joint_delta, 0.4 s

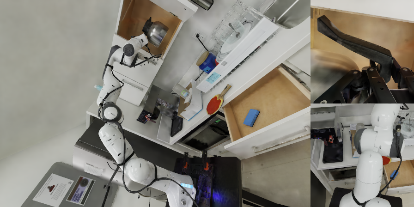R joints 1 28 -17 -62 97 145 -9, 876 -84 707, 92 38 0, -6 14 99, 27. Camera -15 -772 544, 50 85 -15, 30 -34 -89

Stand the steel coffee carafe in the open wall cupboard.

R487681489718484535569473
